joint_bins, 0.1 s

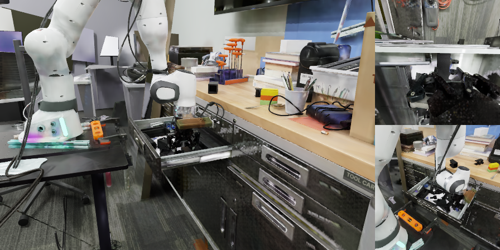R joints -14 36 0 -136 0 171 -108, 448 -111 -215, -4 0 -100, -100 -7 4, 59. Camera 135 -1100 257, 30 90 -31, 95 -32 0

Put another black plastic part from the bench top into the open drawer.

127 128 129 127 128 129 128 61
